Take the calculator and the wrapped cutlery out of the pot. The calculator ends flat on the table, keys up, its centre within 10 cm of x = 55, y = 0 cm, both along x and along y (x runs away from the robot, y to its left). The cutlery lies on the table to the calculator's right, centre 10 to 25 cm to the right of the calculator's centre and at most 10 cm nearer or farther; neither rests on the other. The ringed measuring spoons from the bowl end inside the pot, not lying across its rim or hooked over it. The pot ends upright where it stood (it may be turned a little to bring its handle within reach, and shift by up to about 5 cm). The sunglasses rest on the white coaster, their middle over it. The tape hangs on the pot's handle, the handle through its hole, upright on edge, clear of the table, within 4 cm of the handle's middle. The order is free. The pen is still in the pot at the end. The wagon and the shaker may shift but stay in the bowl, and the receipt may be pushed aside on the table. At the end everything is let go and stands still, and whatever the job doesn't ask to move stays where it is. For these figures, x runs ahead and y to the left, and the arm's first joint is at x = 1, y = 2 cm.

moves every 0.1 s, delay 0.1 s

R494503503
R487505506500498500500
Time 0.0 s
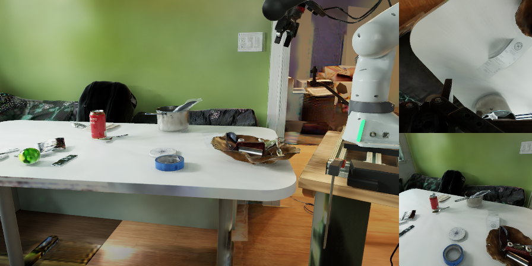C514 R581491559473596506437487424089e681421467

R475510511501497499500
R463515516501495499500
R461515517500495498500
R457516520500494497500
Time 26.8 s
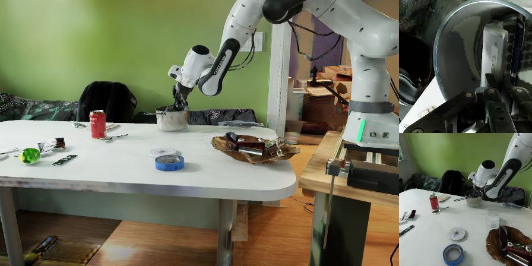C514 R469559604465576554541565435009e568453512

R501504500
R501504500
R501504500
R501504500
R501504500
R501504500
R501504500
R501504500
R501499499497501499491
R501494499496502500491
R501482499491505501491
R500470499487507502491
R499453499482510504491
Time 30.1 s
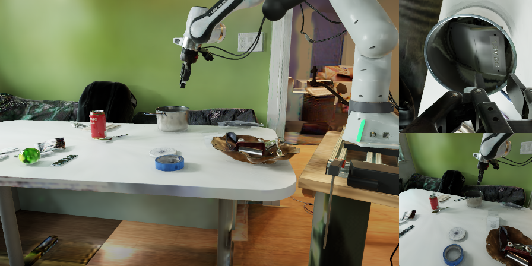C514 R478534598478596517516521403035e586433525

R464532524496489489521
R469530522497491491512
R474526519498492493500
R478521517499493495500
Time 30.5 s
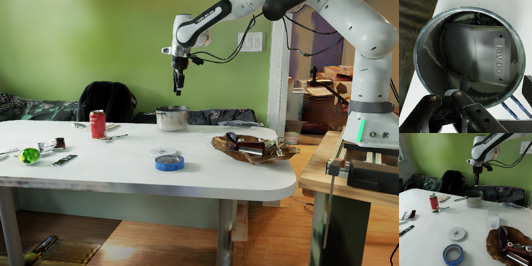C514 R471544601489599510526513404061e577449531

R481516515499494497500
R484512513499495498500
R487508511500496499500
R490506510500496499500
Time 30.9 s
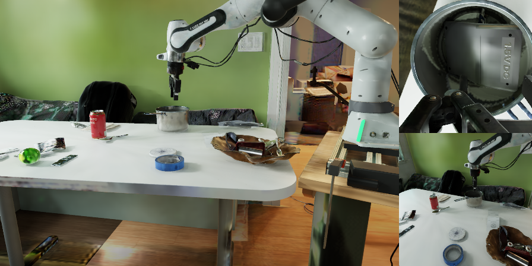C514 R468549603494599509530510405061e573460534

R492507508500496500500
R493507507500496500500
R494508507500497500500
R495506507499497500500
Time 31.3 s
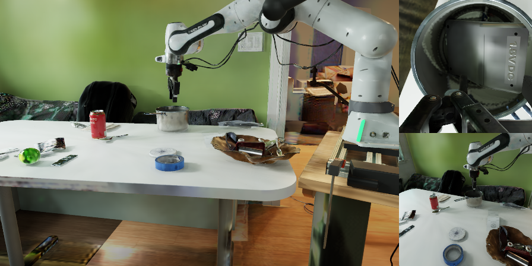C514 R467552603495599509531510405061e572465535

R495504506
R496501506
R496500506
R496499505
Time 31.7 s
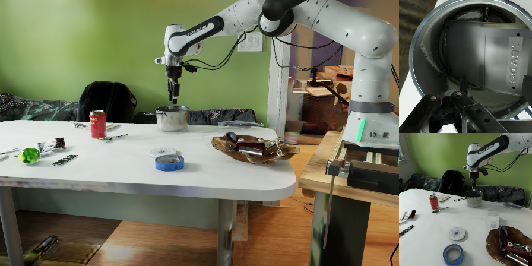C514 R467553604495600508531509405061e571468535

R496498505
R495498505
R495496505
R495495503
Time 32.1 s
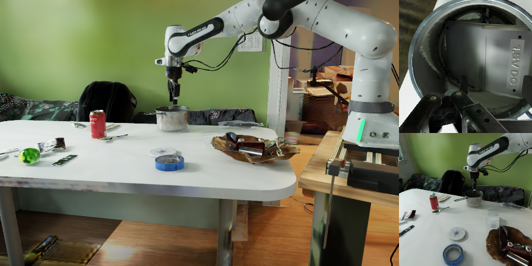C514 R467554605495600507533508406061e571470536

R496495501
R498496500
R499498499
hold
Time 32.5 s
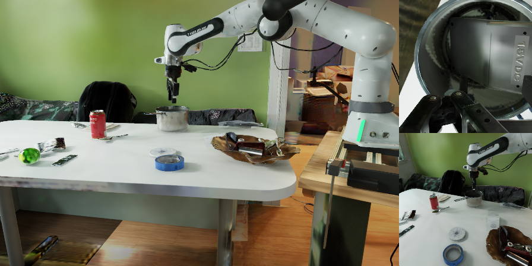C514 R465553605494600508533509406061e571471537

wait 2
R503503497
R505504495499500499500
R506505494
R507506493498499499500
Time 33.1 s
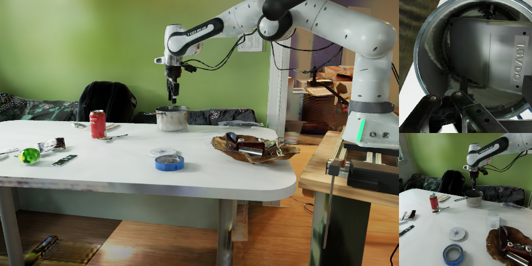C514 R466554605494600507533509406061e571471537

R508506492
R508505491
R507502493
R506498494
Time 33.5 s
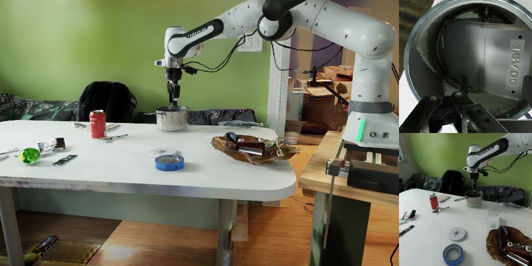C514 R467556604496600506534507406061e571471536

R505495495
R505494496
R504495496
R504496496
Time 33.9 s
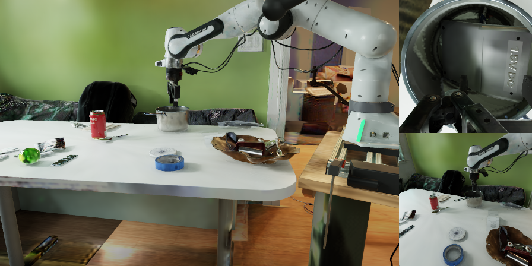C514 R467556603495600506534507406061e571470536

R506499495
R509505494
R510511493498500497500
R510515494498500497500
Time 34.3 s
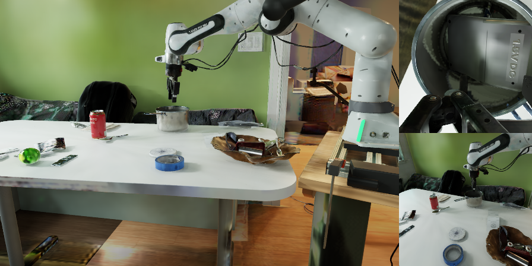C514 R466552604493600507534509406061e572466536

R506514496
R503509498
R500503500
R498500501
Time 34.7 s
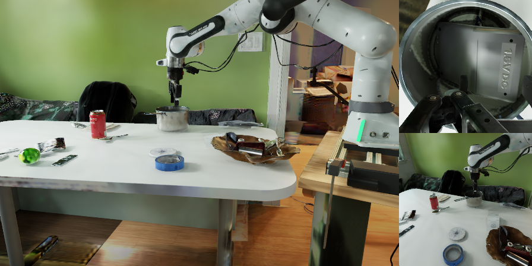C514 R469556602496600505534507406061e572465536

R497499502
R497499502
R497499502
R497499502
R498499502
R498500502
hold
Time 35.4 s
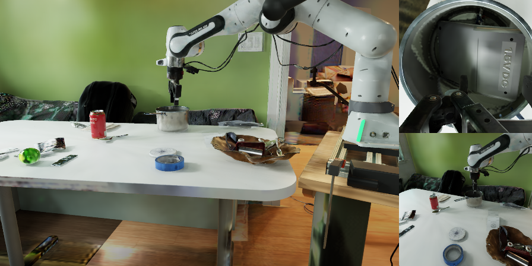C514 R468555602495600505534507406061e572465536

R500502501
R500503501
R500503501
R500502500
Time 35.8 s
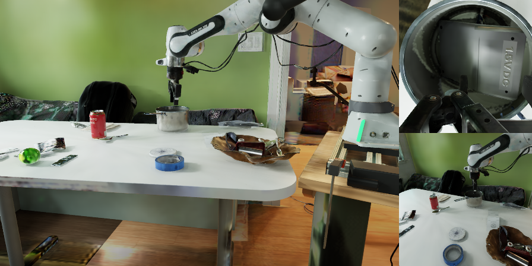C514 R468555602495600506534507406061e572465536

hold
hold
hold
hold
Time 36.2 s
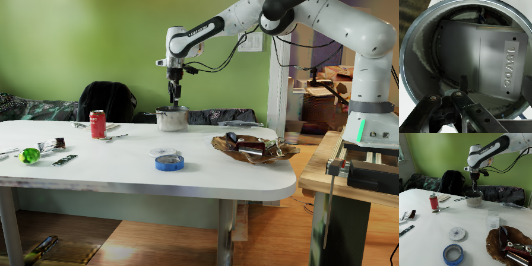C514 R468556602495600506534507406061e572466536

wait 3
R501503500
R501505500
R501508500
R500510500499500500500
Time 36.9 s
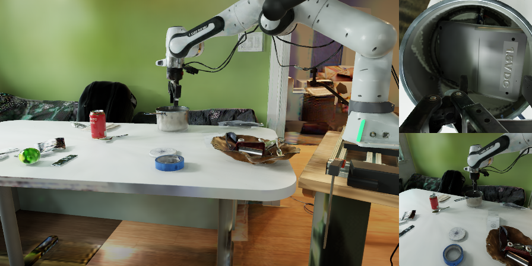C514 R468556602495600505534507406061e572466536

R500510500
R499510500
R499510501
R498508501
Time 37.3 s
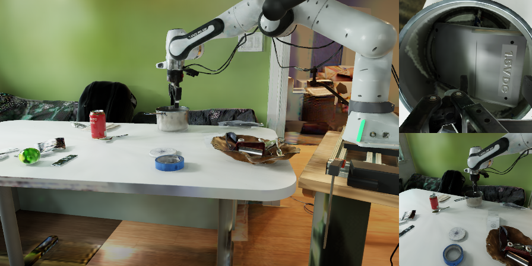C514 R469559602496600504534505406061e572468536

R498508501
R497509501
R497508501
R497509499500500502500
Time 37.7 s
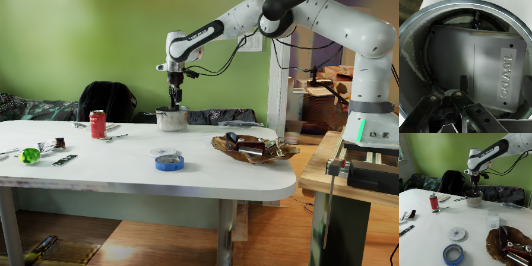C514 R469561601497600504534505406061e571469536

R497509498
R497508498
R497509497
R498509495500500502500
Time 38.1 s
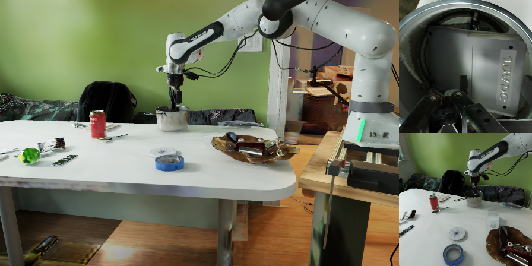C514 R469563601497600503534504406061e571469536

R499509495
R500509495
R501510494499501502500
R502510494
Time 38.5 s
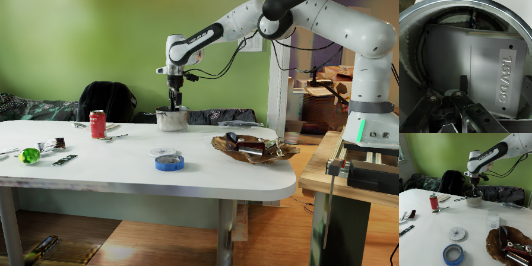C514 R469565600497600503535504406061e571470536

R502511493
R502513494
R502513494
R501514494
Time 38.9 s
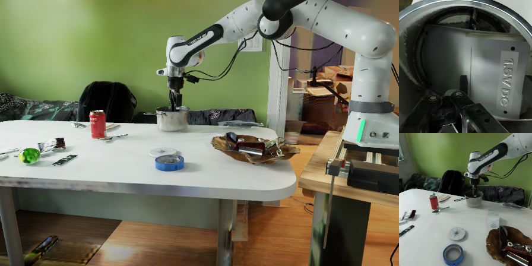C514 R469566600497600503534504406061e571470536

R501514494
R500513494
R500512494
R500510494
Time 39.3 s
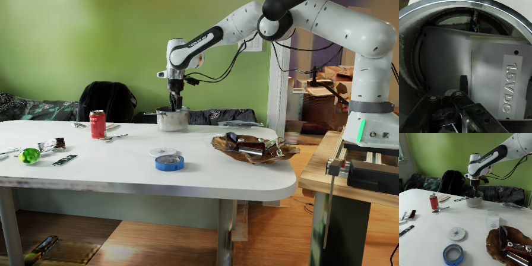C514 R470569600497600503534504406061e571471536

R499505496502500502500
R498501498504500503500
R499500498504500503500
R501496499506501503500
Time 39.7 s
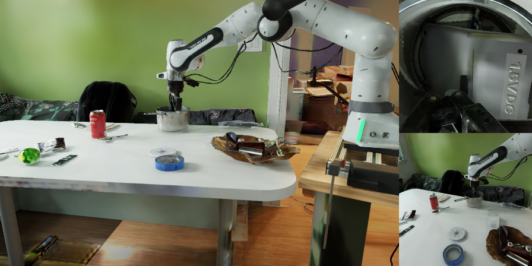C514 R468570599495600504535505406061e571471536

R504493501507501502500
R506492501508501502500
R506490503510502502500
R506488504511502503500
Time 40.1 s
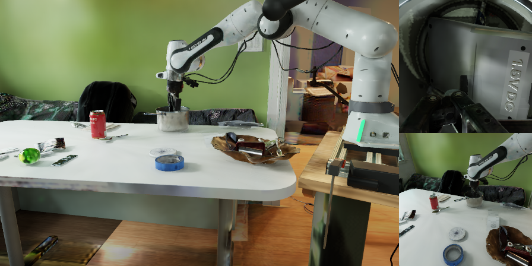C514 R467570600493599509535511407061e570469534

R507488503511503503500
R508488503512503503495
R509487503512503503495
R509488502512502503500
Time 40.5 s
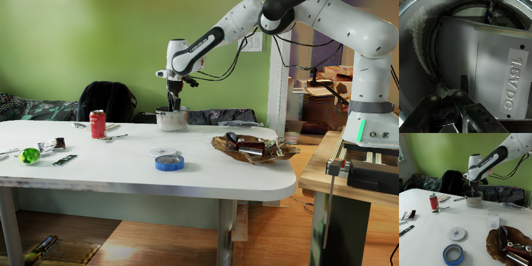C514 R466568602490598518534521408058e570465531

R509488502513502504500
R509488502514502504500
R510489501513502504500
R510489499514502504487
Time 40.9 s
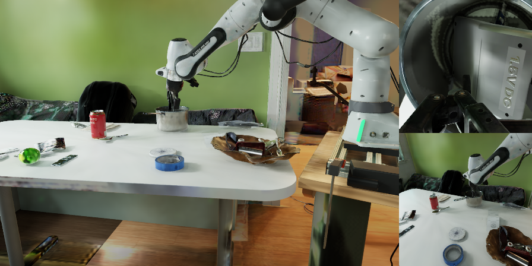C514 R465565604487594531533533412056e569461527

R510488499515502505487
R511490498512502505489
R511491496513501505487
R512491496514501506488
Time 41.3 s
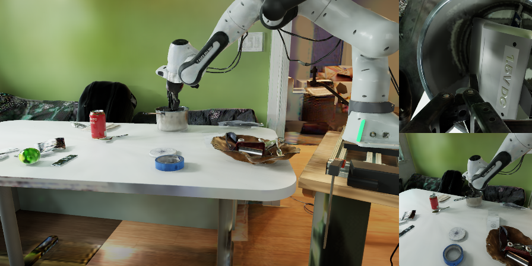C514 R464562605484588545531547418041e567459520

R512494495514501506491
R513499492513501506500
R512503492508501505500
R511506494504501504500
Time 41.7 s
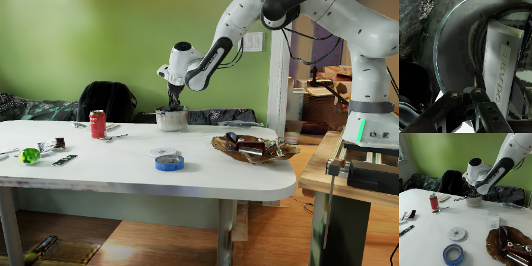C514 R465559605481580557529561426031e566458513

R510507496501501503470
R510505498500500503470
R510505499500500502473
R509506498500500502482
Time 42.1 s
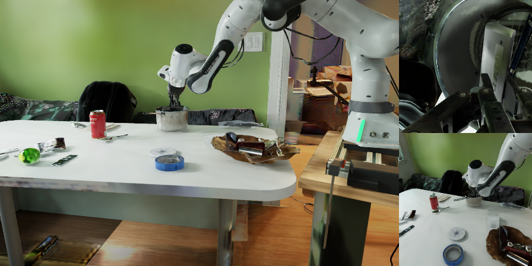C514 R465559605479577560528563428014e565458510

R509506496499501501490
R510507495498501500491
R509507495498501499491
R509507495
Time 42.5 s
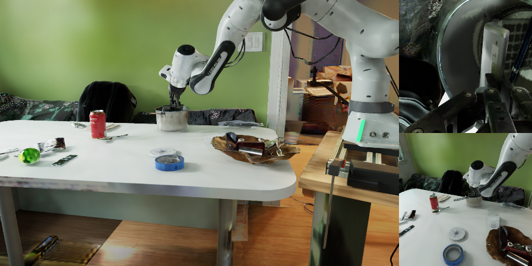C514 R465559605477576561527565429009e565458510

R509507495
R508507495
R508507495
R507507495
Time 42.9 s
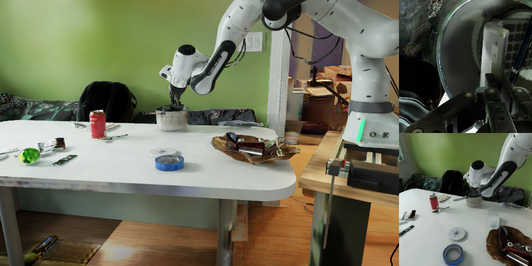C514 R465559605477576561526565429009e565457510

R507507495
R506507496
R506507496
R506507496
R506507496
R506507496
R506507496
R506502495496501499491
R506497495495502500491
R505484494490505501491
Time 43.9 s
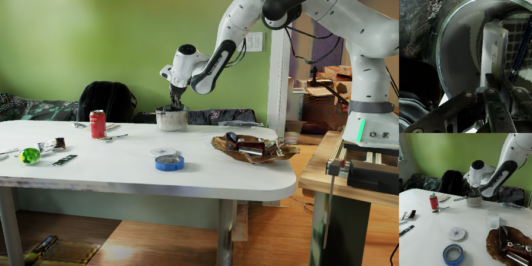C514 R466559605477576560526564428009e566456510

R504471494485507503491
R502453494480510505491
R501437495477510507491
R502427495476510507491
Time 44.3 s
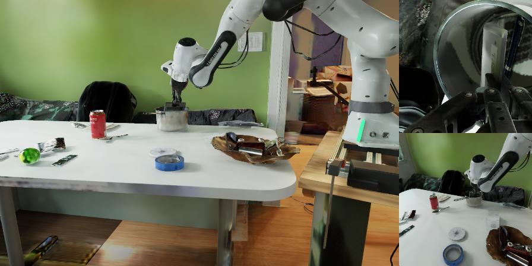C514 R468554604480583552517556419009e569450513

R504424494476509508492
R513432492476509508492
R520441490476509509492
R531456488477508508492
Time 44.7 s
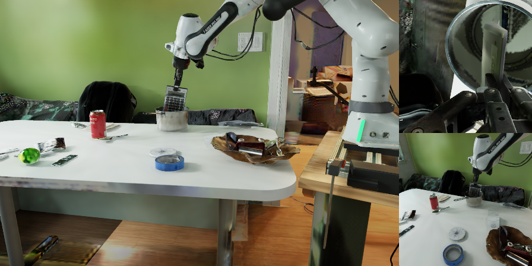C514 R471536603478591535501536407009e579438519

R539466486478507508492
R537474486482505507492
R540479484482505507492
R544484482482505507492
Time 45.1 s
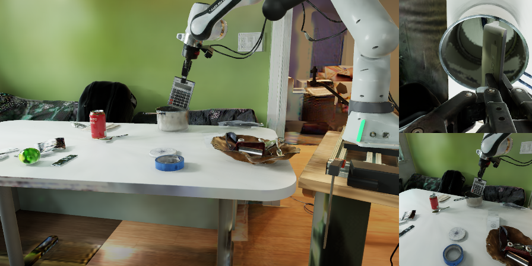C514 R481528601474595520488517402009e588429522

R540487482483504506492
R543493482483504506492
R544497481482505506492
R540499482484504506492
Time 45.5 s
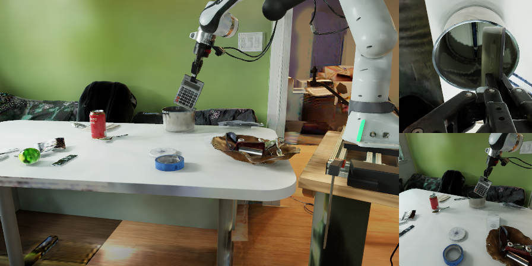C514 R492528598469595507479501402009e597422522

R542501482483504506491
R543503481483505507491
R539502482484504507491
R540502483484504508491
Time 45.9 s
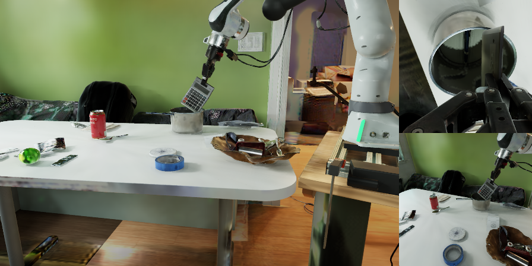C514 R505532594465594495471484406009e603418523

R540500483484505508491
R536498485485504508491
R536499485485505509492
R536501485484505510491
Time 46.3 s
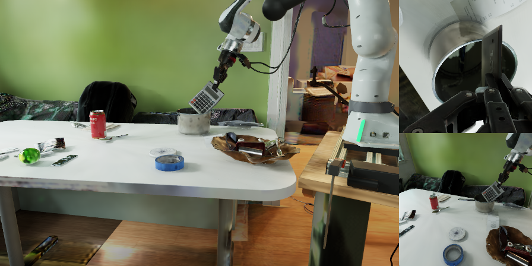C514 R517536590460590483464468412009e608416523

R532501487486504509491
R533506488485505509491
R532509489485506510491
R527510490486505509491
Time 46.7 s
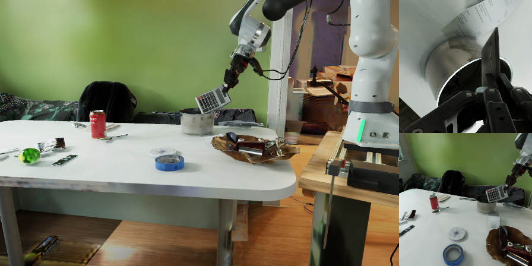C514 R528540586453584473459452422009e613414524

R527514492486506510491
R527520494486506509491
R524521498487506509491
R525527500487506509491
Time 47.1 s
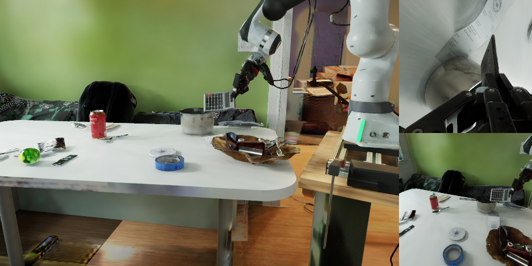C514 R536545582446576465457439433009e615414526

R527533502487507508491
R525534504488507507491
R527538505487508507491
R528540506487509507491
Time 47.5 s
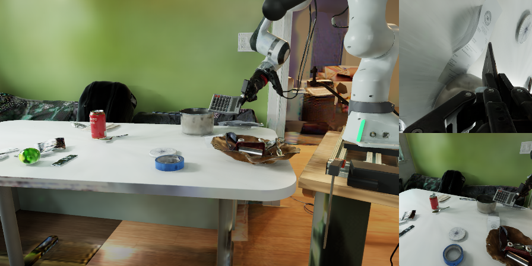C514 R546552577437565457457425449010e615418533

R525538508488508507490
R523539510489508506490
R519536512491508506490
R511528513492507508492
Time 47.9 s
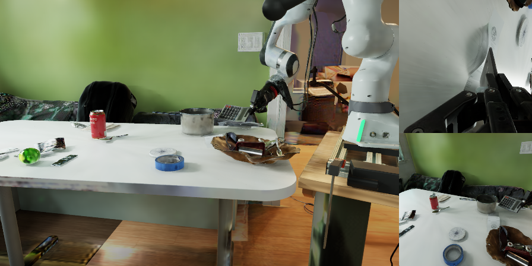C514 R556564574432557453455418464009e615424542

R502516516495505509492
R498510520498504509492
R494507523500504509492
R493505523500503508492
